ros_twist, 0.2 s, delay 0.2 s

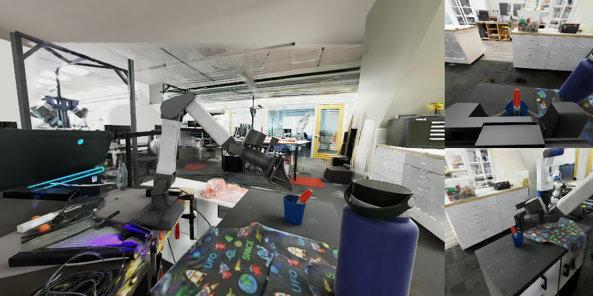R 474 -3 131, 89 -26 -37, -28 -96 0, 44. Camera 271 -539 319, -6 99 -11, 100 7 1

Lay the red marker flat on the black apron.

twist: {linear: {x: 0.064, y: -0.009, z: -0.052}, angular: {x: 0.00, y: 0.03, z: 0.00}}
gripper: {position: 0.044}
